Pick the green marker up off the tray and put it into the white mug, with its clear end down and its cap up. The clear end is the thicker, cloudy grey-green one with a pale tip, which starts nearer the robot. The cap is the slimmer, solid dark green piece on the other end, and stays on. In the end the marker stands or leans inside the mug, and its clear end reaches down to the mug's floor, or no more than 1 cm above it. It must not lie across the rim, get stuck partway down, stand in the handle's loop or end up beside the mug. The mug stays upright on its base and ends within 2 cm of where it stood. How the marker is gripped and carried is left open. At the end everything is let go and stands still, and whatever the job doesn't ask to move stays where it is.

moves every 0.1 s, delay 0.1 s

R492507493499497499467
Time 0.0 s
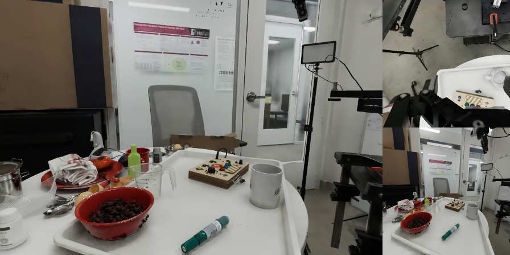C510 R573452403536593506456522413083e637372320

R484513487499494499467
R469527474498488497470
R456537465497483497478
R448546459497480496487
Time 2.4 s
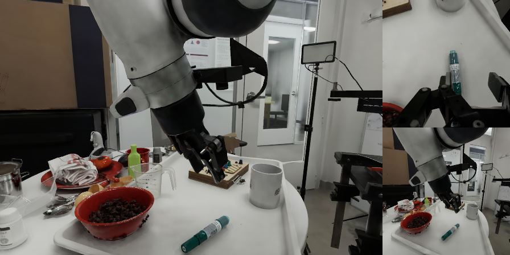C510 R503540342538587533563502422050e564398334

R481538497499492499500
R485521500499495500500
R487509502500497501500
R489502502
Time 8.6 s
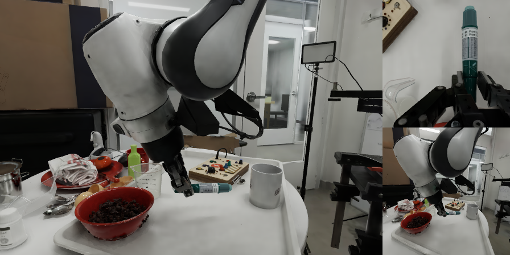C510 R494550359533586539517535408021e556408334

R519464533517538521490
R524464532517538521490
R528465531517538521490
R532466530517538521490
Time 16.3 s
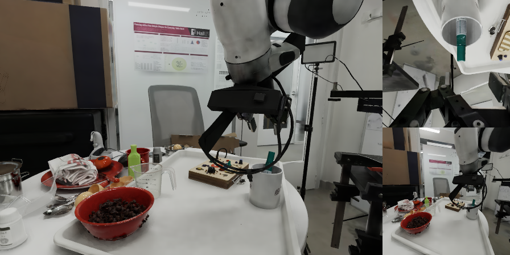C510 R543523380537579548421499562051e590379328

R503497500502501498500
R502497501
R500497501
R499498501
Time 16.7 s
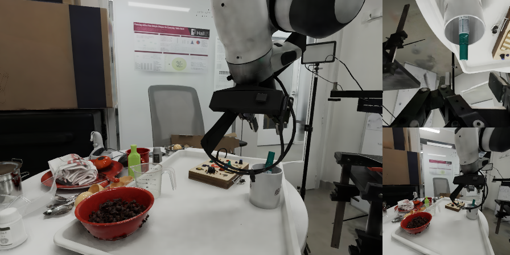C510 R544523380539578549422500562051e590378328

R498498502
R498499502
R498500502
R498500501
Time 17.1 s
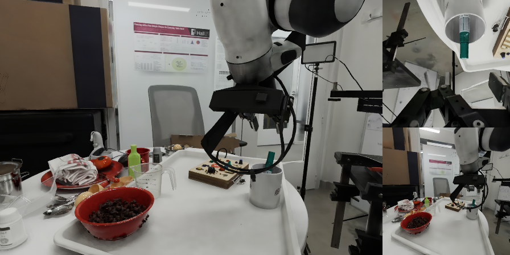C510 R544522380539578549422500562051e590378328

hold
hold
hold
hold
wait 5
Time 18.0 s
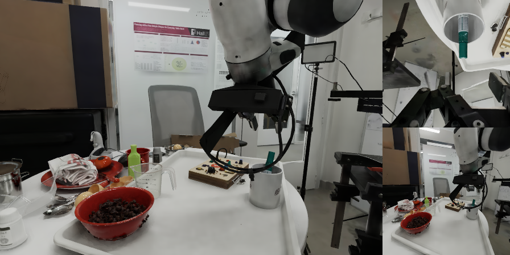C510 R543522380539578549422500563051e590378328

hold
hold
hold
hold
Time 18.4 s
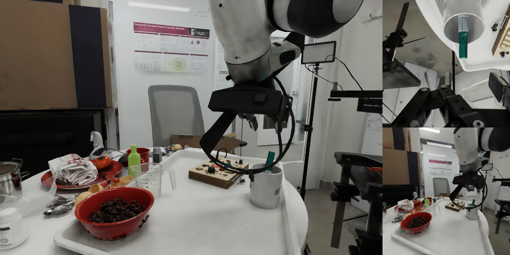C510 R543522380539577549422500563051e590379328

hold
hold
hold
hold
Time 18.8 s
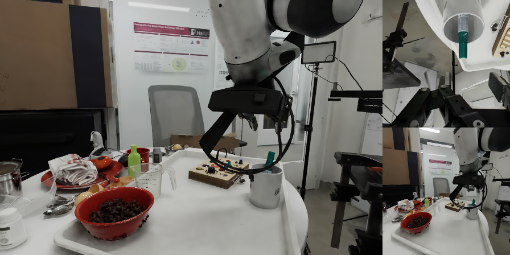C510 R543522380539577549422500563051e590379328

done
